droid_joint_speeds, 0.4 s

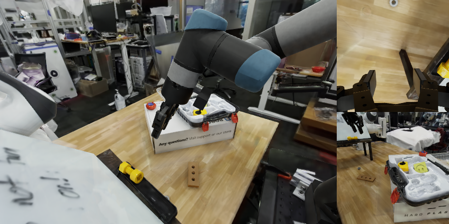R joints -185 -93 125 -142 -77 166, 497 145 283, 35 19 -92, -21 97 12, 45. Camera 265 450 559, 48 -72 -50, -85 -53 -4

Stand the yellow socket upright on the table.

[0.93, 0.10, 0.15, -0.76, -0.92, 1.30, 0.54]
